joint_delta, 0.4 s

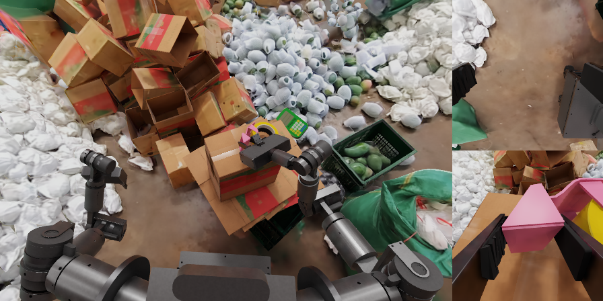R joints 155 -92 -105 -100 18 111 8, 514 -58 1138, 62 53 -58, 60 -79 -9, 40. L joints 56 72 -87 -107 -15 142 -21, 413 544 836, 0 1 -100, 1 -100 -1, 96. Camera -32 -8 2031, 49 2 -87, 6 -100 1

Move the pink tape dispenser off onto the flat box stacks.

R504629595453714550462460
